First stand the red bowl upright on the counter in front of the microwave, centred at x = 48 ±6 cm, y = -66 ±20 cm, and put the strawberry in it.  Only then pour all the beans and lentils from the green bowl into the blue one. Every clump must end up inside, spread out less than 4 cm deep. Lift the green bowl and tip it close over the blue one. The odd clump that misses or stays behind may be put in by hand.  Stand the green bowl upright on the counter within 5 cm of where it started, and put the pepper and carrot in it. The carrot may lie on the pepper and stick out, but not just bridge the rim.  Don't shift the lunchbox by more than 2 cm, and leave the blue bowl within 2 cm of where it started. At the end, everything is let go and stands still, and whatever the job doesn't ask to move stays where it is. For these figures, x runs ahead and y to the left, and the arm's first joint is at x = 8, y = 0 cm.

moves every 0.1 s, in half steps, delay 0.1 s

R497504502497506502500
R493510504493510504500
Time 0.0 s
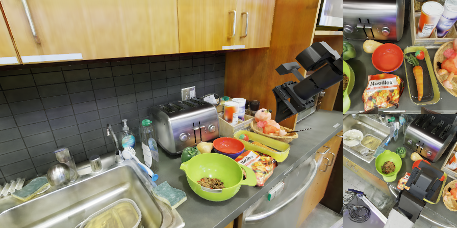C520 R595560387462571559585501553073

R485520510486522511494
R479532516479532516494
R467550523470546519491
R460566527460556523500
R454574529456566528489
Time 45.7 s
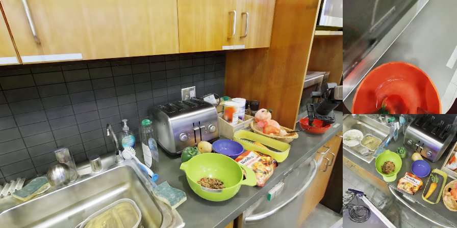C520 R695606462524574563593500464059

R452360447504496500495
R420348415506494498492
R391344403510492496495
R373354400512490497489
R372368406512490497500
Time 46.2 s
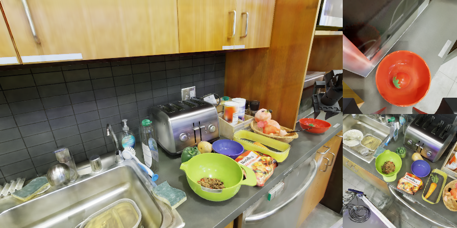C520 R682586447521575563595500469044

R376386405511492498495
R380398401508496497496
R370420400505494497490
R359436404503494498500
R348460416503490498500
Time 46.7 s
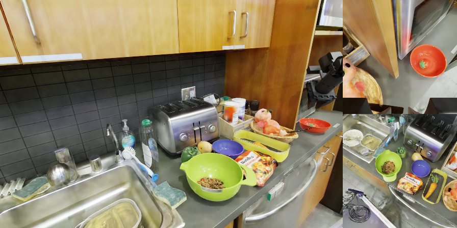C520 R654568431513570570598501481029

R345480427502490496500
R346492432502490496500
R351494436504492495500
R357490434507492496500
R362486431510492496500
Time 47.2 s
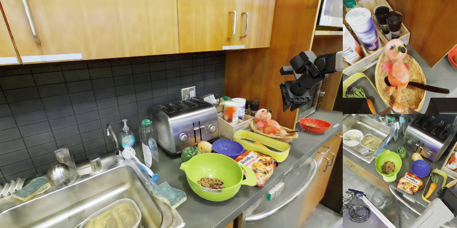C520 R616567421501570571600499500029

R366482426511492498500
R369480424511492498500
R376480415512492500500
R380482408511492498500
R386484402511492498500
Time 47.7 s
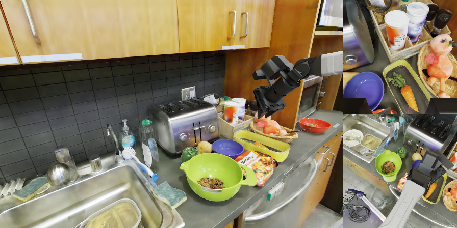C520 R583567406489567573598497517029

R388484398511492498500
R391484399509492499500
R390484401510494501500
R390488401509494499500
R393494398511494498500
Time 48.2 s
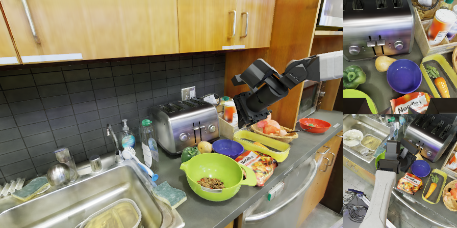C520 R555565383477565573594495534029

R390502401511494498500
R388512405509494499500
R385528419509496499500
R383540427509496499500
R388548438509498499500
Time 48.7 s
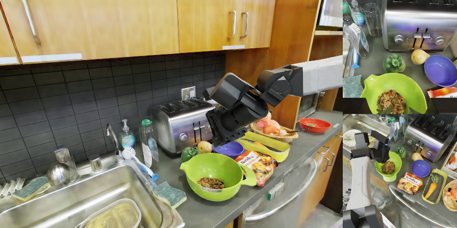C520 R527571361469563571589492545029

R392548445508498502500
R412544458508500502500
R431538470507502503500
R464532485507504503500
R485526495507506503500
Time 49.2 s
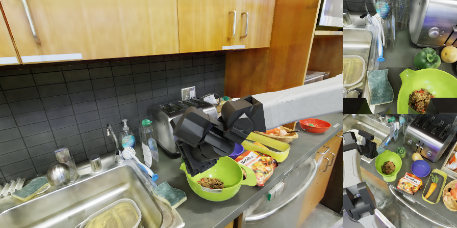C520 R508584352466563570586490550029

R498510501506506506500
R498504504506506506500
R498504501506506506500
R498500501506506506500
R498500501506506506500
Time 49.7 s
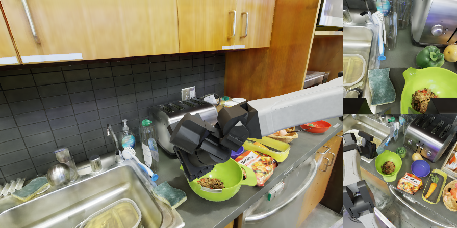C520 R508585352466562571586490550029

R500500500505506504500
R500500500504504502500
R499500498
hold
hold
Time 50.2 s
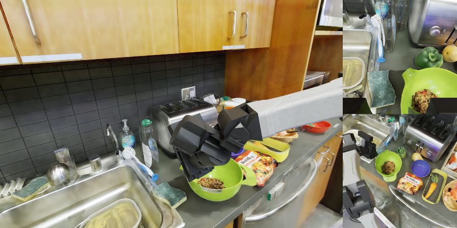C520 R508585352467560573587490548029

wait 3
R498506508
R496512517
R490528530
R487542544
R492556543
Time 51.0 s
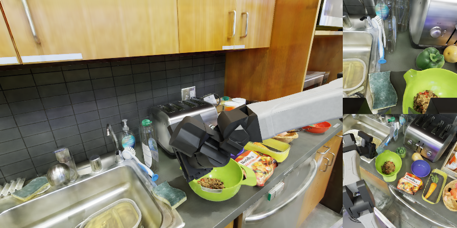C520 R506587353466559573588492547029

R500560540
R504556528
R499548517
R495542510497494502500
R495538510497496502500
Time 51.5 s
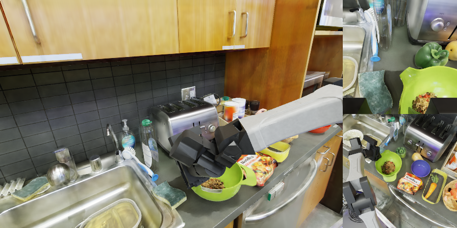C520 R508597357468559574588490546029

R495526510
R492514510
R495508510
R496508509496496498500
R499510510496496498500
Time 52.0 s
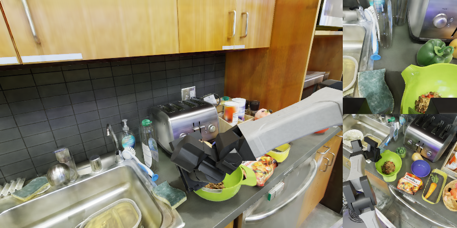C520 R507599357467558574588491546029

R499510510495496496500
R498510508496496498500
R499508506
hold
R498498497
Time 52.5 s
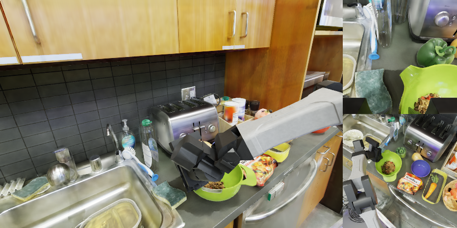C520 R507601359467560573588491547029

R498496497
R499496498
R499496498
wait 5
R500496500500500500471
R500496500500500500471
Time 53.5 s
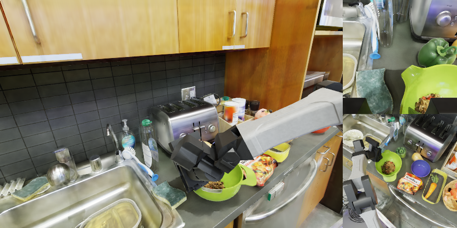C520 R507601359467560573587491548016

R500496500500500500484
R502498499500500500495
R502498499500500500495
R502498499500502500495
R502490499
R501482502501502497495
R501466502503502493495
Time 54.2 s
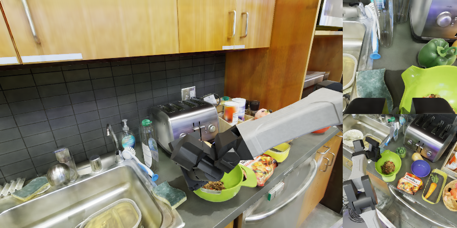C520 R507601359467560573587490548005

R501450502505502492495
R502452503506502491495
R508458505507502489495
R511474502507502489495
R514486503507502489495
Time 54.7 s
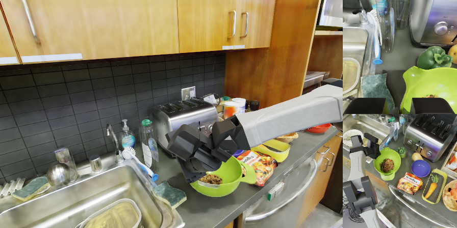C520 R505593359467560573587490548005

R514494503506502491495
R509492504507502493495
R507490503508500495495
R507490503508500495495
R505490504507502496495
R505490504507500496495
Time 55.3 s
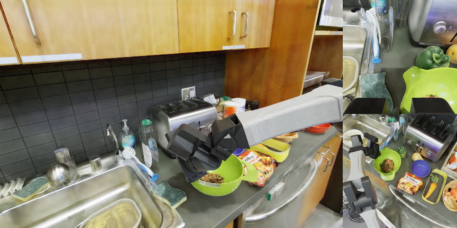C520 R507594359469561573587488547005

R505490504507500496495
R502492503
R499492503
R498494501
R498496501
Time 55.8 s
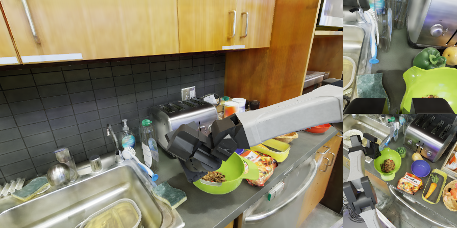C520 R507592359470559575587485547005

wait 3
R503494505494498506495
R509486511489496509495
R519472523481494519495
R525450529472490530495
R524412546466490543495
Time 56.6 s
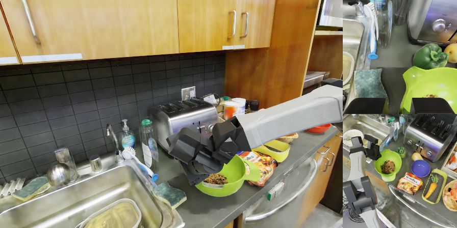C520 R511597359470565570585485550005

R515380557466490555495
R503370557464488563495
R499378548464486563495
R499394543460484561495
R500402540459484559495
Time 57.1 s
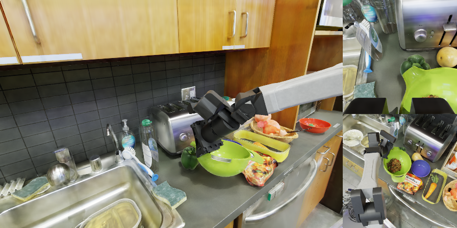C520 R518581374454568558586517549005

R500406545457486560495
R501402547457486563495
R499396548458488564495
R495386548458488569495
R496378543461488570495
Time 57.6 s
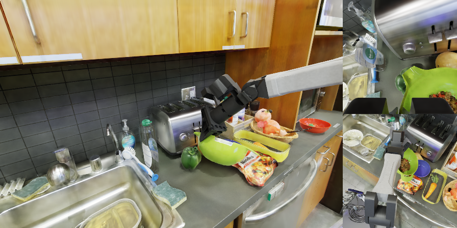C520 R524576389439568541579546540005

R498376542462488571495
R507384533463488568495
R515392528465488567495
R519400523467490564495
R523410518467490561495
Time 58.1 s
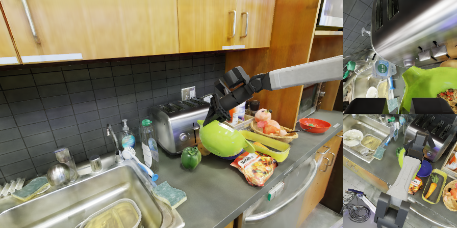C520 R529566402422555530563574526005

R527426513469488555495
R530432510469488553495
R530434510473488550495
R531440511473488550495
R530444510473488548495
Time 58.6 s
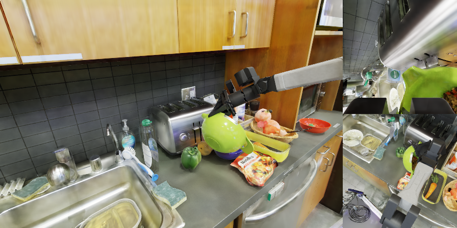C520 R536561410413542525546588512005

R529450508474488545495
R525456503475486539495
R522466501476486537495
R521474499475486532495
R521480496475486532495
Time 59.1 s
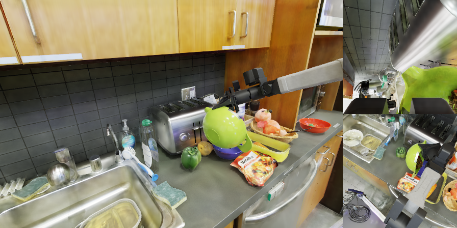C520 R541556415407529523530595503005

R524480497476486529495
R527480497476488529495
R528480499476488529495
R529480498478488528495
R529482498478486528495
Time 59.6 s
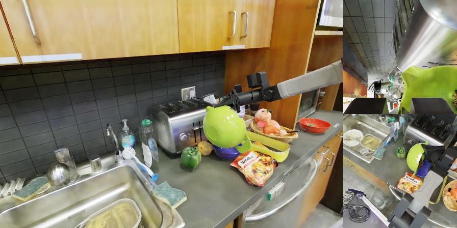C520 R544556418404520521519598494005

R529484498478486528495
R532486499478486528495
R534486497477486527495
R538486500477486527495
R539486502477488527495
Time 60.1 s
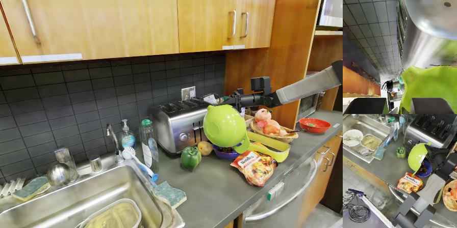C520 R547555422402510520507599485005

R539488502477488527495
R542490502477488527495
R539490499477486524495
R538490497479486523495
R532492491483486518495
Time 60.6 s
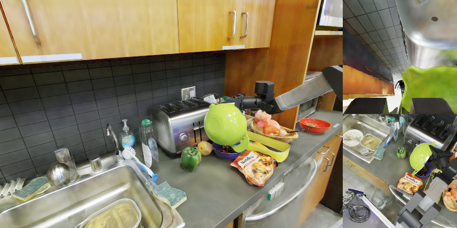C520 R551555427402499520494597476005

R525492484487486513495
R520494480491486508495
R519496478492486505495
R519500481490488504495
R519504481490488504495
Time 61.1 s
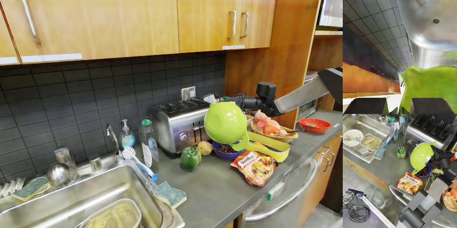C520 R552553427402495518490596475005

R518504484489490502495
R513504487491492501495
R506502491496494500495
R500500496
hold
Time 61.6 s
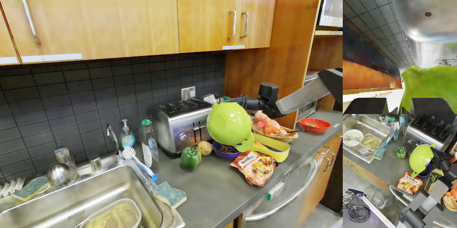C520 R555554425401494514490595470005

hold
hold
hold
hold
hold
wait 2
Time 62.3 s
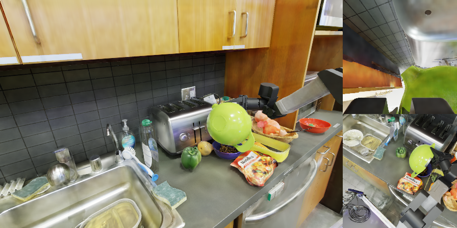C520 R555554425401494514490595470005

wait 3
R492498495504502495495
R485498488508502490495
R471500473518502479495
R456492457527502471495
R435478435541500460495
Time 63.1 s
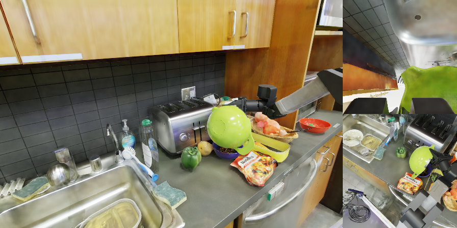C520 R552560424401502514498596472005

R423460419554500451495
R418454412563500446495
R422460414568500443495
R430478419566502439495
R436492425564504436495
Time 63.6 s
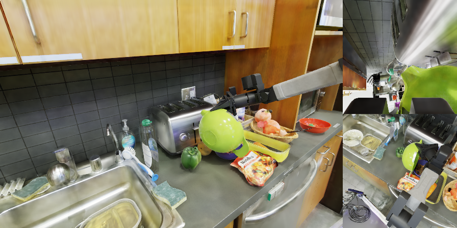C520 R533557407405528514529596504005

R443508425565506435495
R447514424565506435495
R464522414568508436495
R477522408569508437495
R491528404570510439495
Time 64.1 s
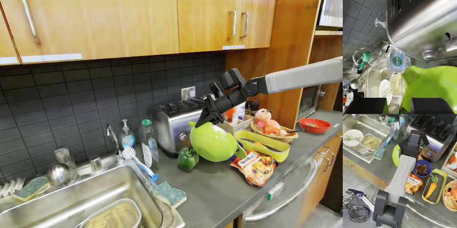C520 R517568387422557525563570535005

R501534405570512442495
R503546415569514440495
R502554428570514439495
R495560444567516441495
R490576454562516442495
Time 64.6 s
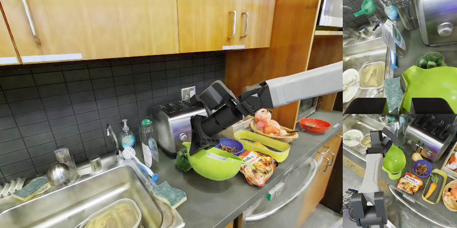C520 R509580361443567548579529554005

R493582467554516447495
R502574473547516451495
R511552491539512464495
R513534506530512476495
R520518516522510486495
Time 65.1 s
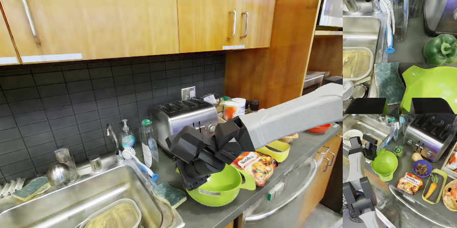C520 R504599351461567564584496555005

R516514518518508491495
R514510515512504493495
R513510513510504494495
R512510511508502495495
R512510511508502495495
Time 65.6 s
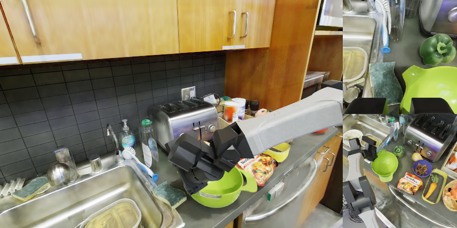C520 R505599352464565567585493553005

R512510511508502495495
R511508510508502495495
R510508508507502493495
R508506505506500494495
R507506503504500495495
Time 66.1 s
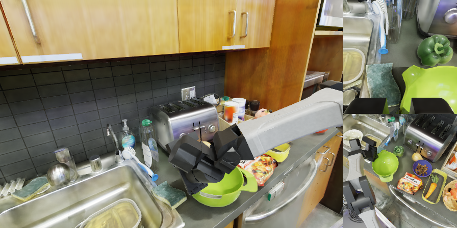C520 R505600353465563570586491551005

R504504500
R502504499
hold
hold
hold
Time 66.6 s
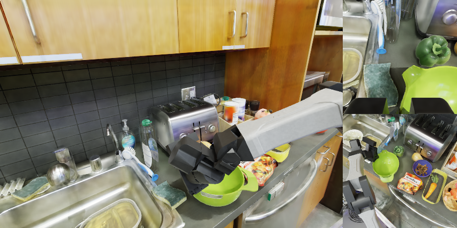C520 R506600354466562571585489551005

hold
hold
R501500497499498498525
R501500497497498499525
R501500497497498499522
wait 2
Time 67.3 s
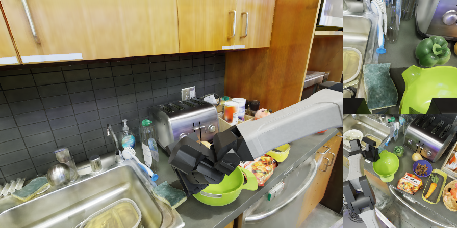C520 R506600354466562571585488551031

hold
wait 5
R498488497
R498476497
R496446500501498502500
R489416505500494504500
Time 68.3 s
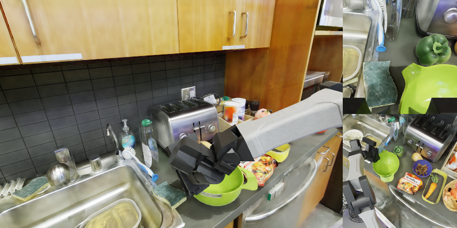C520 R507600353467564570584487552030

R496408531500472512509
R508410554500454514509
R520408580498434520514
R508392606500424531508
R497386611503414538513
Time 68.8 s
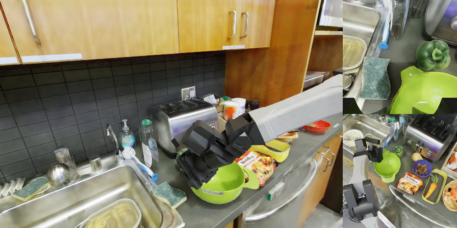C520 R513595361452569554569491572049

R493390601507408541508
R494408584506402539511
R498426572506398536506
R507446567507396533508
R512462568509396532505
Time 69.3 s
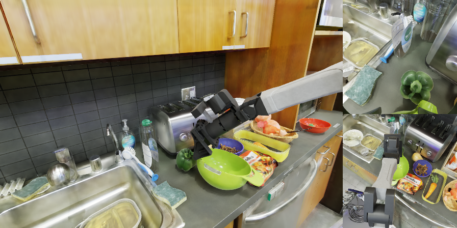C520 R519586383422560519526505596064

R511480566507402529507
R517504553503406524500
R521512529499418517505
R523510514497428514500
R523502499496444509500
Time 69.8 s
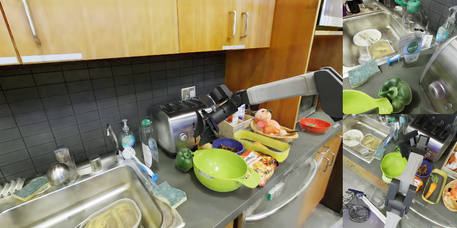C520 R521586400415547478477502597072

R522498493495456508500
R524498485495472503500
R521500484494484502500
R521502484494492499500
R512498497
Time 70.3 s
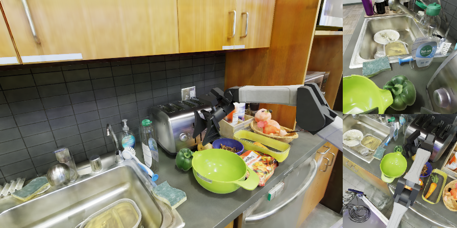C520 R523586399419544462459503591072

R509496504
R507496507
R505496508
R504494510
R501496509
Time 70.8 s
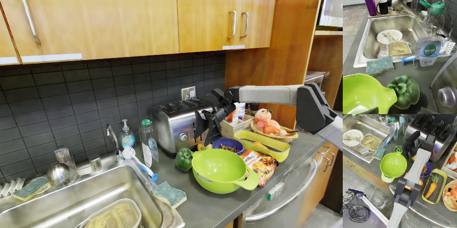C520 R524586399419544461458504591072

R499496506
R497498502
hold
R499506498
R499504498
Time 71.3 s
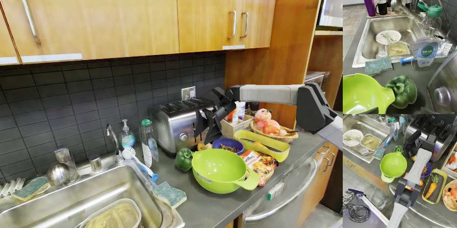C520 R524585400419543461458503591072

hold
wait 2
R502504496500506496500
R507504496500512493500
R514506491499524484486
R517478497507534481486
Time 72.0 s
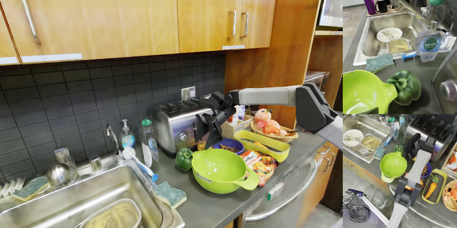C520 R527595397421546460462513591064

R516444506518548479478
R511426510524554478490
R505434508525554480482
R504454510520552480500
R505486511516542485492
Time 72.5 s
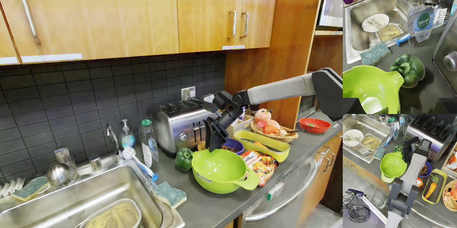C520 R531592394423561481488515598027

R504508514512532490500
R501514513512522497500
R498510511514514500500
R492502510515510505500
R488498507516508506500
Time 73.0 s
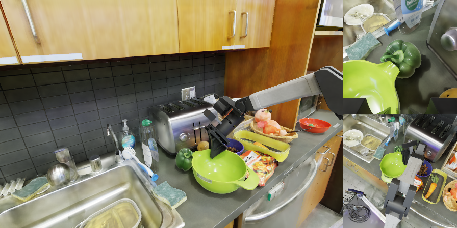C520 R534602394427567489499516599029

R485486507513506506500
R485476507513506506500
R486470509513506506500
R489472509512506504500
R492474505511506502500
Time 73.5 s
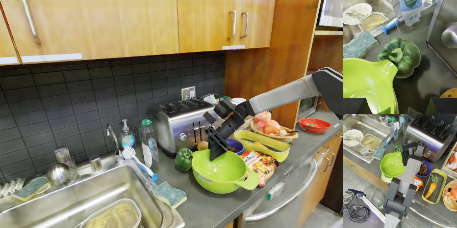C520 R533604394426566490500514599029

R493474504511506502500
R495474503509504504500
R495472503508502505500
R496472505507502503500
R498480504
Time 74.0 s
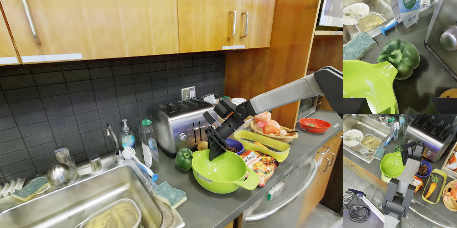C520 R532601394425566495502510599029

R500492500
R501502497
R501506497
R501506497
R502506496
R501506497
R501506497
R501506497
R501506497
R502506499
R502506499497500499471
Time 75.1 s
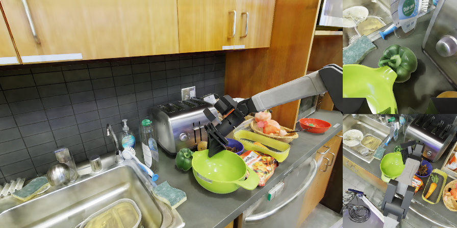C520 R532600395425566496502509600029

R502506499497500499471
R502504499498500501484
R500504500
R501504502
R500504500
